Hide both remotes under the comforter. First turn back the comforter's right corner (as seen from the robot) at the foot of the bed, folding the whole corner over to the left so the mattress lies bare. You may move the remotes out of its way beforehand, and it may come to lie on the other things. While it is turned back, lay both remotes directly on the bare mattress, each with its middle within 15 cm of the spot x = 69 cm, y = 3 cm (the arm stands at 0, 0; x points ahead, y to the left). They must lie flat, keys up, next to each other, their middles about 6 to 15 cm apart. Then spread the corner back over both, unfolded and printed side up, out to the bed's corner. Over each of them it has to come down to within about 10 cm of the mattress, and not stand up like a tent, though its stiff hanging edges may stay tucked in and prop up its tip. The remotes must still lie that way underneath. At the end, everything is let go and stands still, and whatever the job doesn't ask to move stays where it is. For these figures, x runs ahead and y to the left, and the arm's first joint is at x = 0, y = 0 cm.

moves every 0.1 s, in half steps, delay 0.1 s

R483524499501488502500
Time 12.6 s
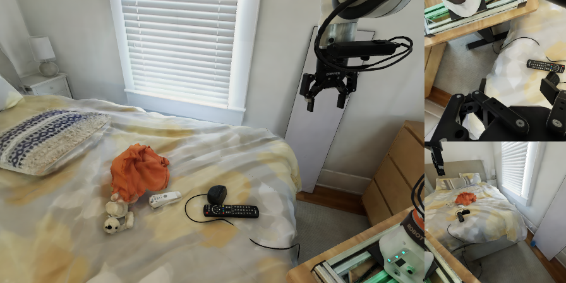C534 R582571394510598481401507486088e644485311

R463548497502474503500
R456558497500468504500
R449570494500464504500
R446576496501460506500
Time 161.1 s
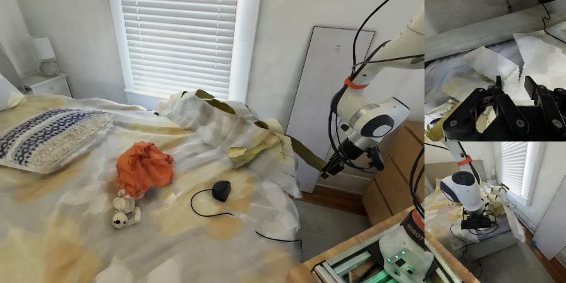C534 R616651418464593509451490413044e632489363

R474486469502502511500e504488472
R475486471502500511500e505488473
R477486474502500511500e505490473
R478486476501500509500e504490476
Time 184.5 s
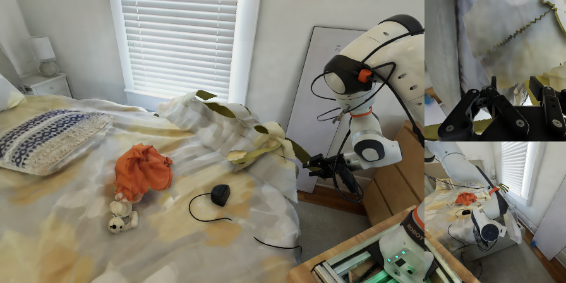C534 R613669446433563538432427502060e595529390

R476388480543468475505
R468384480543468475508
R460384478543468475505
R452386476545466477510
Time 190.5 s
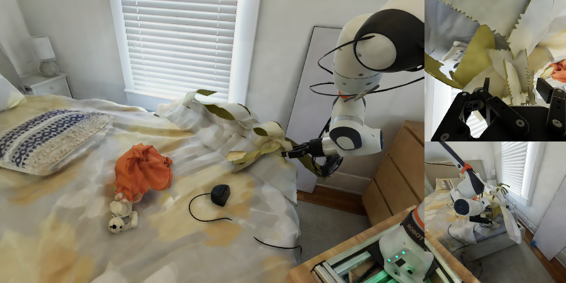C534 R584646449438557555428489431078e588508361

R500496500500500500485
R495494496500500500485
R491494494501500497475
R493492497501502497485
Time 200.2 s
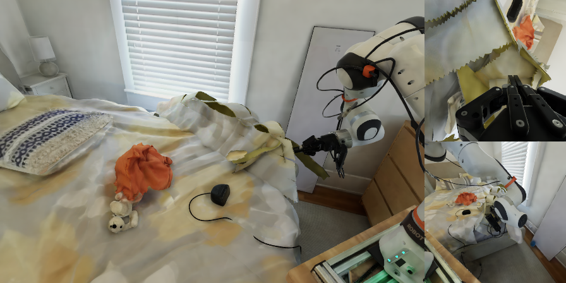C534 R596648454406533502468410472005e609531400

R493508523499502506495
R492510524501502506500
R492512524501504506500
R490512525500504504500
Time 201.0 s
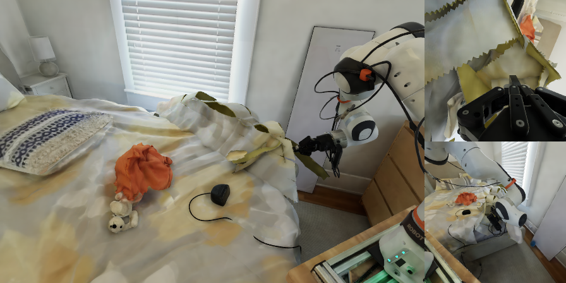C534 R593650457405533500469409472000e609534401

R502504515
R502504515
R503504512
R503502508
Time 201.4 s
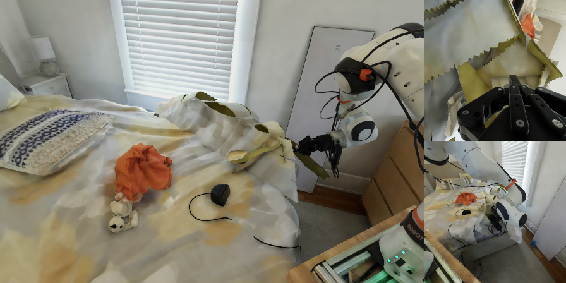C534 R593650458405532501469409472000e609535401

R500500504
hold
hold
hold
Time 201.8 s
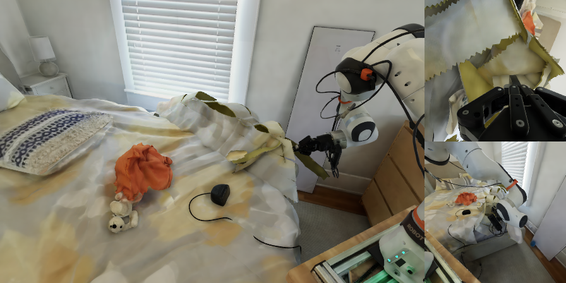C534 R594650459405531502470409473000e610535402

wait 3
R480510494
R460518489
R444528486
R436532481
R436534481
R439532482
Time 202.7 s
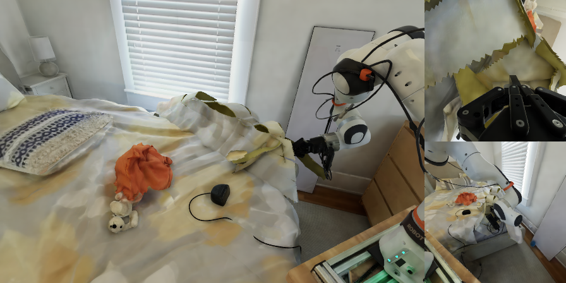C534 R586654458405531502470409473000e608536401

R448526488
R450526489
R447526491
R441526492
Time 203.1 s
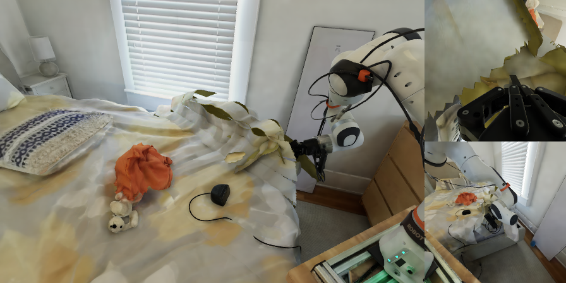C534 R580656458405530503470409472000e605537400

R439526493e481508493
R440526495e482510494
R451520493
R467514492
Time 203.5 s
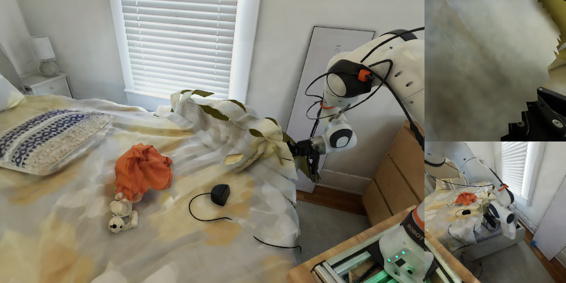C534 R573658459405531504470409473000e604537399

R473512491
R474512493
R472512494
R471512495
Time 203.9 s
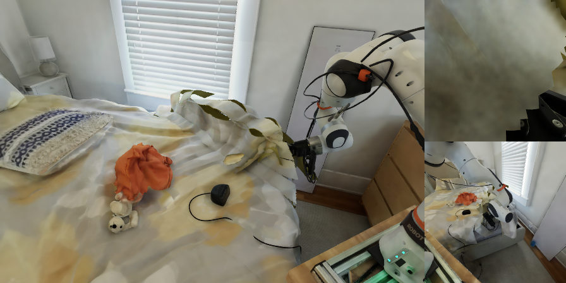C534 R570659459405531504469409473000e603537399

R471512495
R477510493
R483510492
R487510491
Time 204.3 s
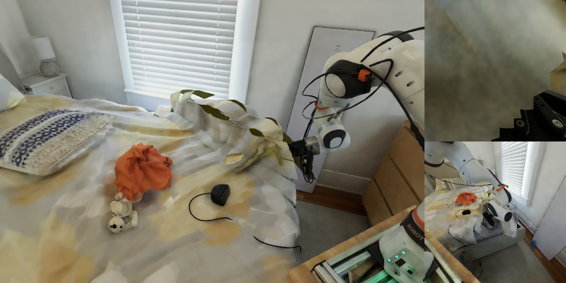C534 R567659459405531503469409473000e602538399

R490508492
R491508494
R491508494
R494506494
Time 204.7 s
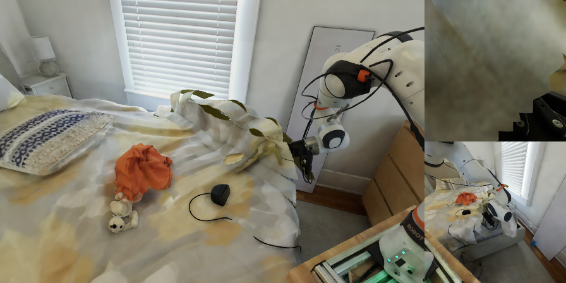C534 R567659459405531503469409473000e602538399

R495506496
R497504495
R500504496
hold
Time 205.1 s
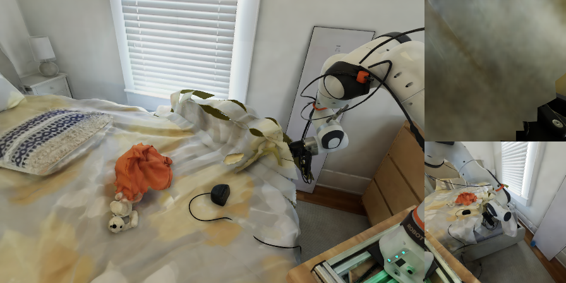C534 R566660459405531502469409473000e601538398

hold
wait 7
R523494500
R544490499
R562484497
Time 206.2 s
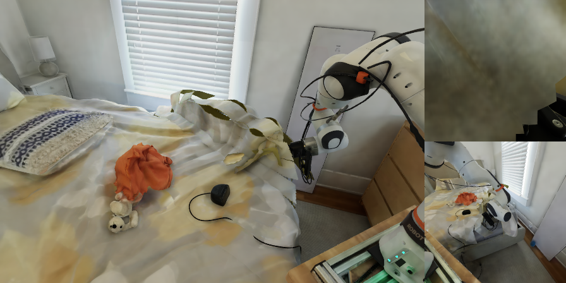C534 R567661459405532502469409473000e601539399

R571478493
R577470494
R578464496501498506500
R581458497503498505500
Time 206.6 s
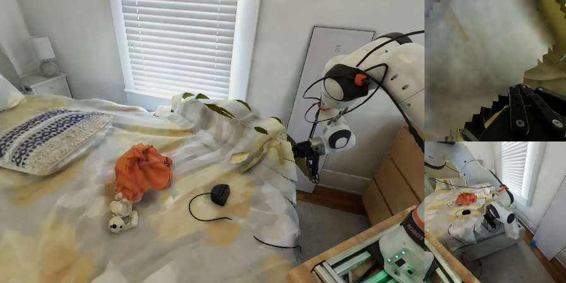C534 R575661458406533502467409474000e603539400

R581454497503498505500
R576450497503500505500
R568450495503500505500e552464508
R556450496504500507500e549464507
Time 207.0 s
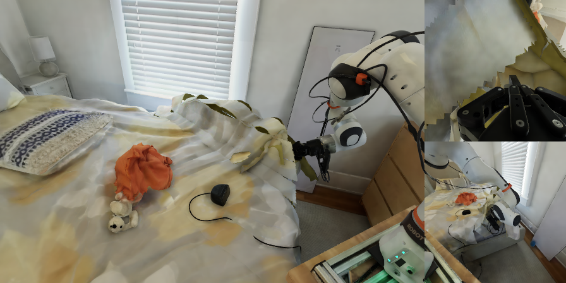C534 R586658459406534502467409474000e607539401

R537452496504500507500
R533452496504500507500
R527454495504500507500
R527454495504500507500
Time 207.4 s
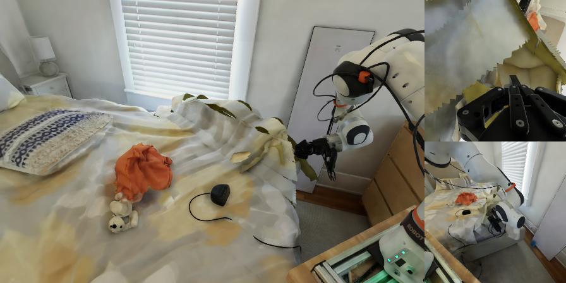C534 R592656459406533502468409474000e610538403

R527454495504500507500
R527454495503500505500
R528456496503500505500
R528456496503500505500
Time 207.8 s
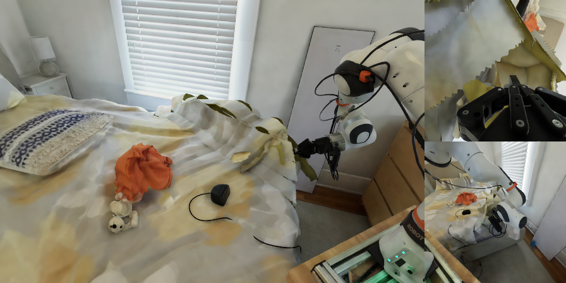C534 R594655458406533501468409474000e611537403

R523458495504500507500
R518460496504500507500
R514462496504500507500
R511464495504500507500
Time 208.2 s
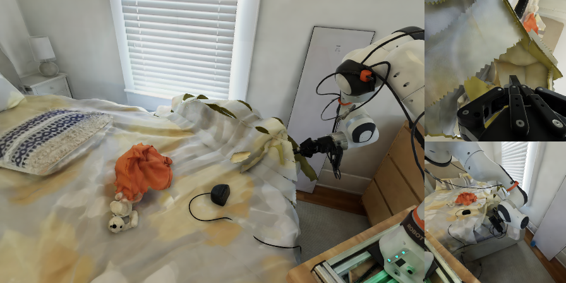C534 R596653458406533501468409474000e612537403

R510464496504500507500
R510464496503500505500
R509468499503502505500
R506476499
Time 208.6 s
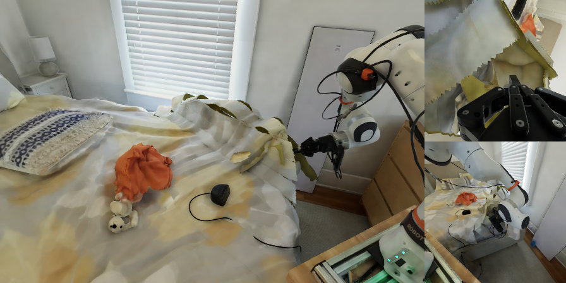C534 R597651458405532501469409473000e613535403

R502486499
R496498498
R493506497
R494510499
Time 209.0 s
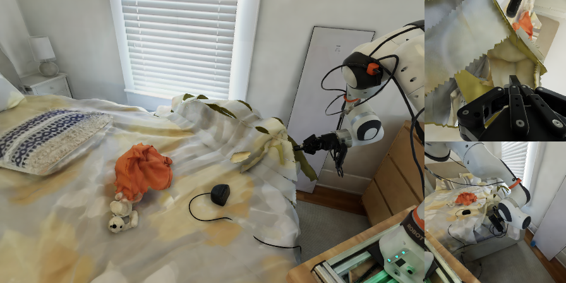C534 R598648458405530502470409472000e615532402

R498510501
R502508503
R505508504
R505508504
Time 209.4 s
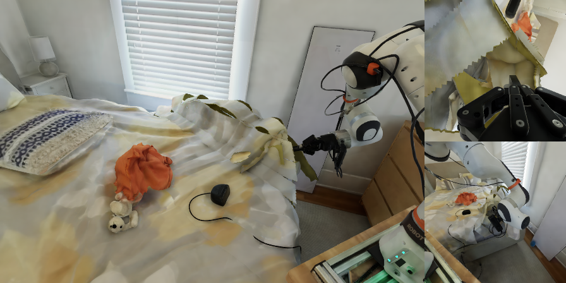C534 R597648457405530502471408473000e615532402

R505508504
R502508503
R502506503
R502506503
R502504503
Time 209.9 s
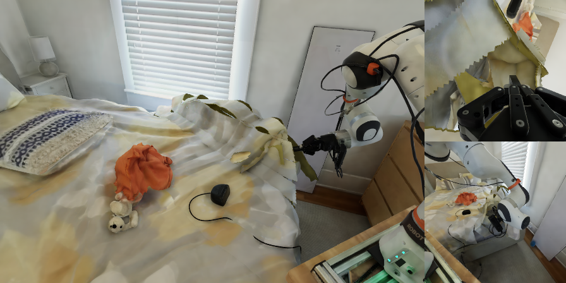C534 R598649458405530502470409473000e615532402

R500504504
R499502503
hold
hold
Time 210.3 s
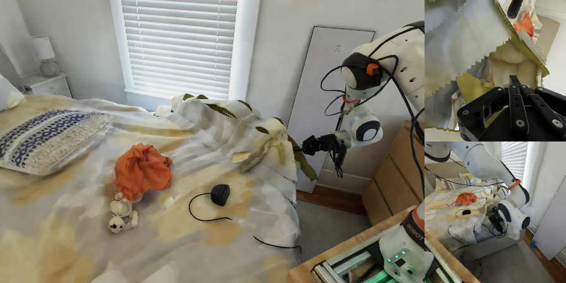C534 R598649458405531502470409473000e615533402

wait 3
Re497500499
R497502492497498499500e496498498
R497504483492496498500e496498498
R496508472485494495500e495496496
R497510457477492493500e497492495
R497512443470488490500e497488495
R499514430464486487500e497484492
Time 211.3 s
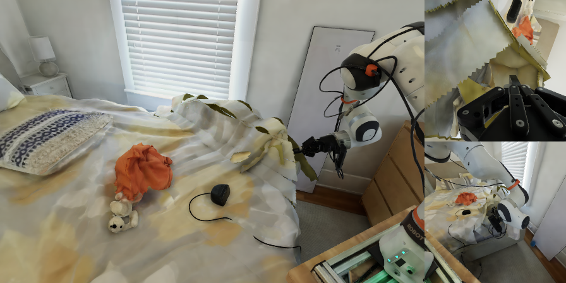C534 R597651455405532498469408477000e614533402

R501514419460486485500e498480489
R503514411455484481500e498476489
R505510402451484479500e499472487
R507506394447482476500e500468486
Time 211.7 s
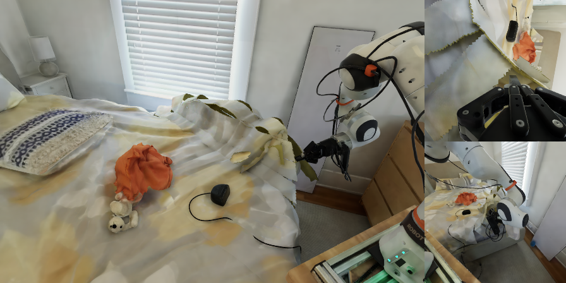C534 R598654444409537483464407492000e613533402

R510502388445482473500e503462482
R516498382445480468500e504458481
R525494378444478464500e503454479
R533488376444478460500e505452478
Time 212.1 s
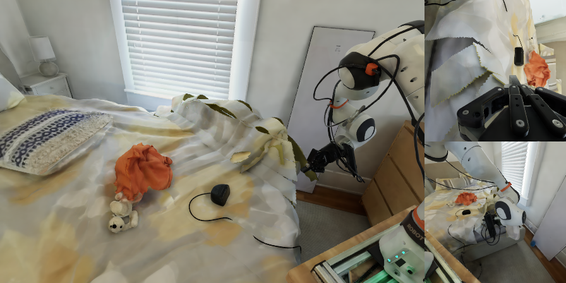C534 R601658428418542462450414512000e612532401

R543484376445476454500e504450476
R552480376448474450500e506450475
R561476379450472446500e505450473
R572474384451470441500e505450473
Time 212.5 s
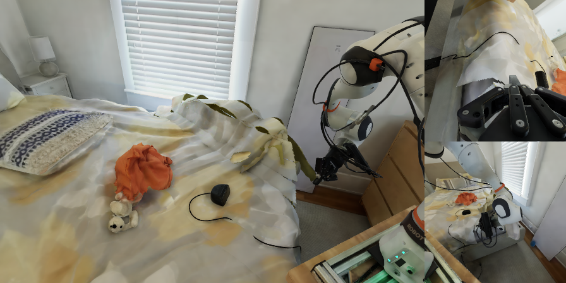C534 R609658410435546439430433525000e611529399

R581470393455468436500e506450472
R589466402462466432500e506448472
R597464413468464430500e507448470
R604460428474462429500e506446468
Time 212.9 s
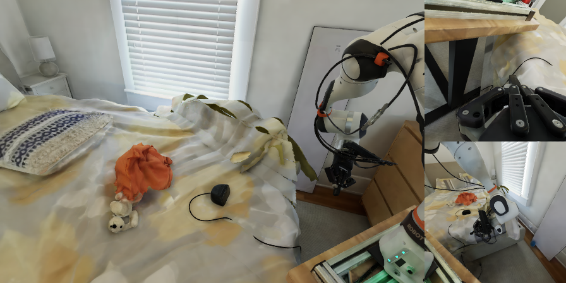C534 R623656395463546419409466522000e610526397

R609456441482460426500e508446467
R613456458488458425500e508446467
R614454476497456424500e508446464
R612454494505454426500e508446464
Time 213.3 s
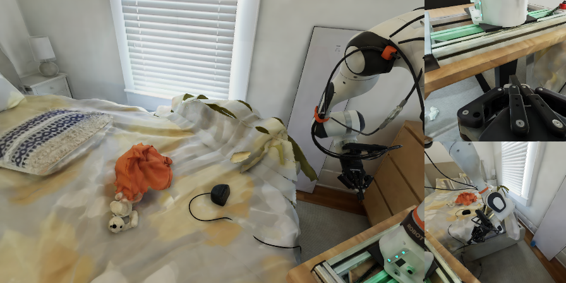C534 R642652388500543410400505503000e609522394

R606454511512450429500e510446463
R601454529520448433500e510446463
R591456544526448436500e512446462
R582458560535446443500e512446462
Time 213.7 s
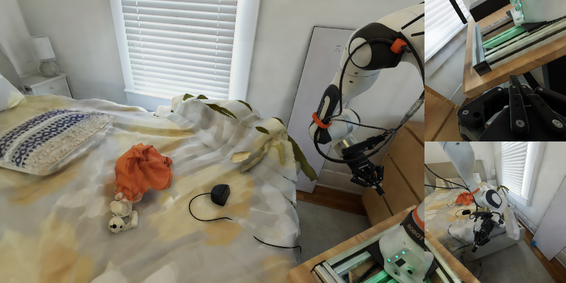C534 R660647391539539417412542478000e608518391

R570460574541444448500e513448461
R556462585545444455500e515448460
R539466596549442462500e515448460
R521468602554442469500e516450462
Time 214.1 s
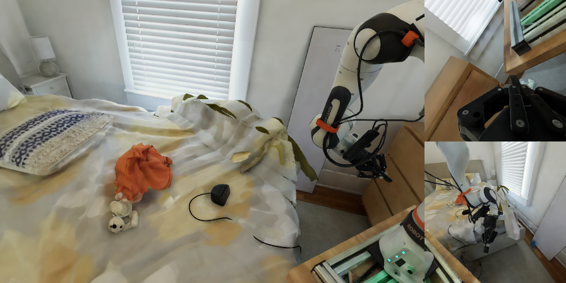C534 R672643405572536441437570466000e608514387

R506472607556442477500e518450461
R488474609557442486500e518452461
R474476609557442493500e519452460
R457478605554444499500e519454460
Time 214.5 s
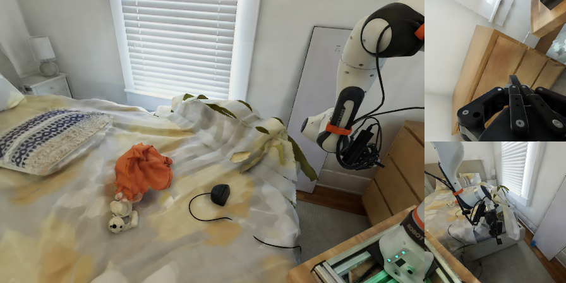C534 R675640423591535476459586471000e608510384

R442480600554444507500e519454460
R429482594551446513500e519456460
R419482586548448517500e521456461
R411484577544448522500e522458460
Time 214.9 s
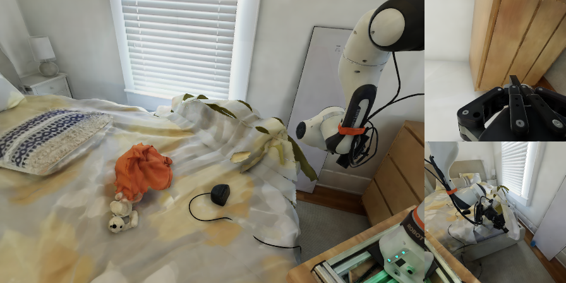C534 R667639441592537513465592484000e608507380

R403484568542450526500e523460462
R398486556537452529500e523460462
R394486545534454531500e522462463
R393486536527456532500e523464465
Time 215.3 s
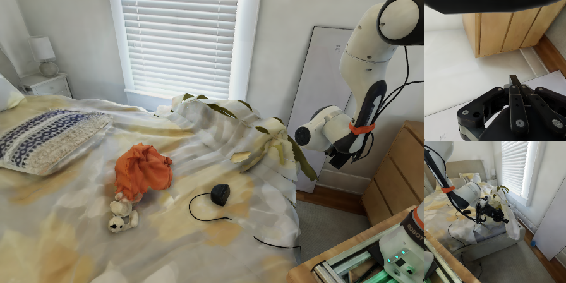C534 R653639454580540544458591494000e609504377

R394488526523458533500e523466465
R396488518520460532500e524466466
R399488509517464532500e523468469
R404488501515466531500e523470469
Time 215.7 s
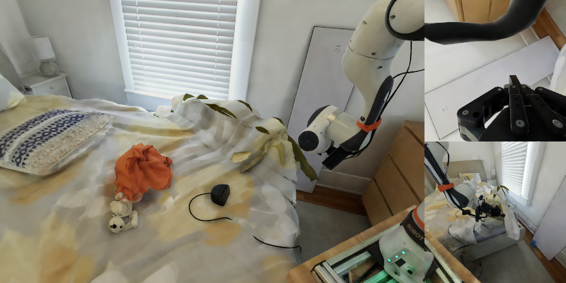C534 R637639460562544565446584495000e609501374

R410488495512468530500e523470469
R416488491508470528500e521472470
R423486487505472527500e522472472
R431486484503476524500e522474472
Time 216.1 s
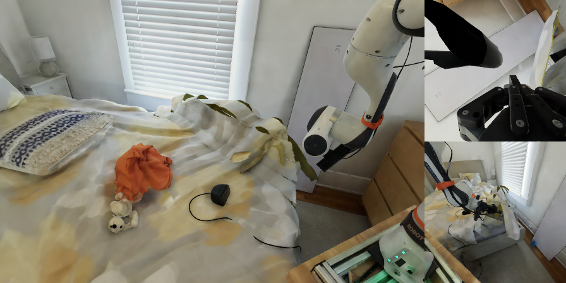C534 R624640462545546576436576491000e610500372

R440486483504478521500e522476475
R447486483502482518500e521478477
R456486483501484516500e519480478
R465486482500488512500e519480481
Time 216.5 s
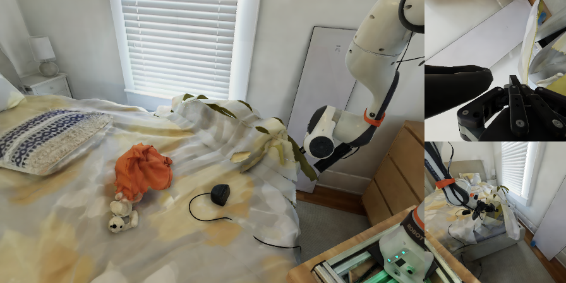C534 R616640461534549581430571486000e610498370

R473486484499490510500e519482481
R483486485500492507500e518484484
R488486489499494506500
R493486488500494504500
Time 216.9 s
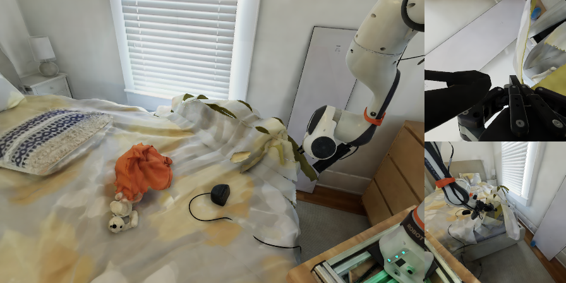C534 R613640460530549582429568485000e611498370

R493486488500494504500
R493486488500494504500
R495486489
R497490492
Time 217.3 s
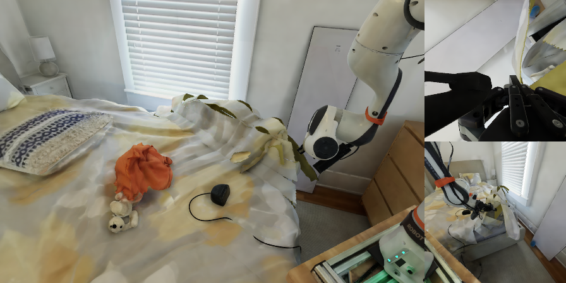C534 R613639460528550582428568483000e611497369

R498494497
hold
hold
R502504503
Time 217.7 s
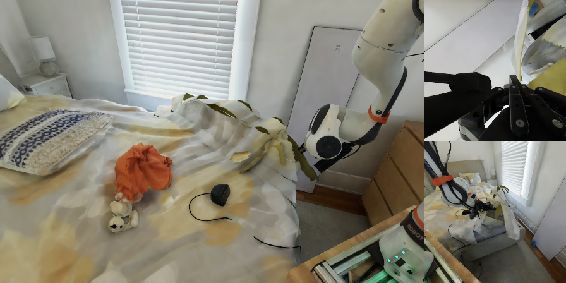C534 R612637459526550583428567483000e613496367

R504504502
R502504503
R501504502
R499504503
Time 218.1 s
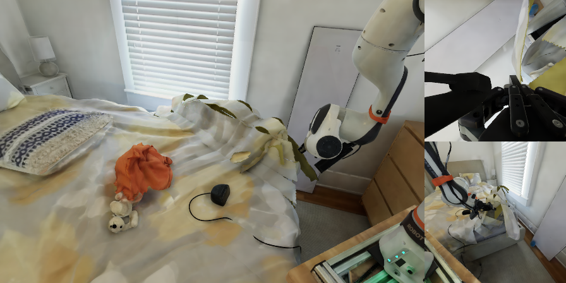C534 R612638459526550583428567483000e613496368

R499504503
R499504503
R499504503
R499522513498502501514
R499542524498504504514
R497558537499506506525
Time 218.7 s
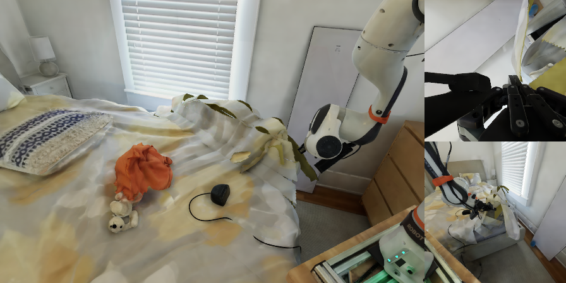C534 R612638459527550582427566483008e612497369

R497570544500506507516
R495576548498506508529
R494578546498504508519
R495576548498504508523
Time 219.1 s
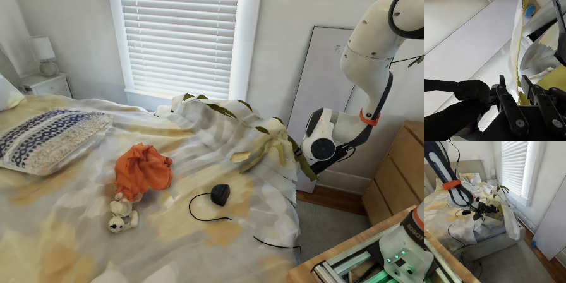C534 R613646464527552581425564484038e609502375

R497574549500504507513
R500568549499504506512
R502564548
R506558551
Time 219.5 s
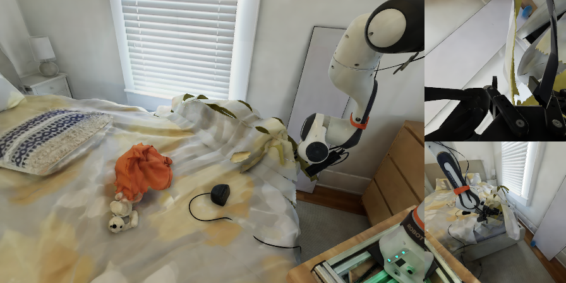C534 R613655470527553580422561486056e605510382

R507554552
R510548553
R511546555
R508542551
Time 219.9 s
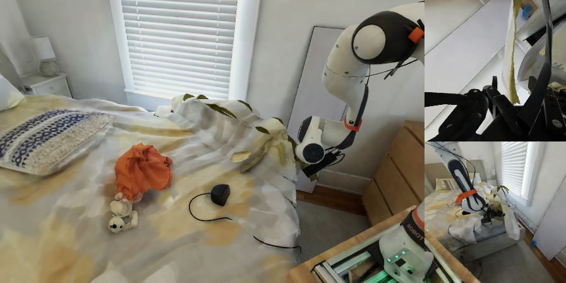C534 R615662476527554580422561486056e604517388

R508538547
R504534540
R499526529
R499522524
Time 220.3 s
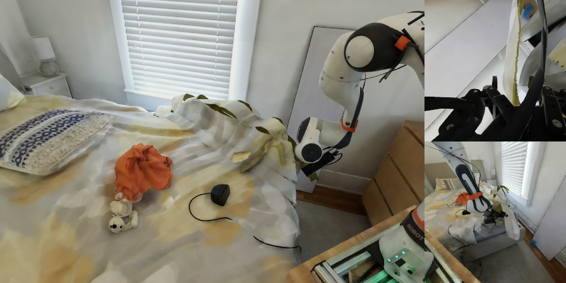C534 R617666482528554580422561486056e605522392

R497520521
R498518520
R499518522
R501518521
